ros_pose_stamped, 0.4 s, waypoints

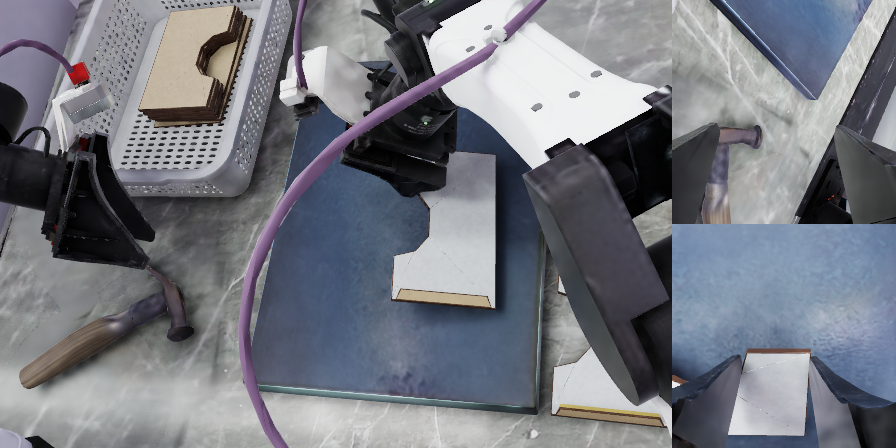R 368 -10 91, 3 60 -80, 100 3 6, 50. L 269 249 129, 3 -81 -59, -62 -47 63, 85. Camera -19 -189 717, 43 33 -84, 13 -95 -30
right_pose: {position: {x: 0.3681, y: -0.0104, z: 0.0909}, orientation: {x: -0.654, y: -0.686, z: -0.241, w: 0.209}}
right_gripper: {position: 0.0500}
left_pose: {position: {x: 0.2687, y: 0.2493, z: 0.1287}, orientation: {x: 0.843, y: -0.287, z: 0.161, w: 0.426}}
left_gripper: {position: 0.0852}

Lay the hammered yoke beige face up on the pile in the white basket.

right_pose: {position: {x: 0.3661, y: -0.0148, z: 0.1475}, orientation: {x: -0.632, y: -0.616, z: -0.376, w: 0.281}}
right_gripper: {position: 0.0079}
left_pose: {position: {x: 0.2920, y: 0.1914, z: 0.1588}, orientation: {x: 0.824, y: -0.177, z: 0.125, w: 0.524}}
left_gripper: {position: 0.0857}
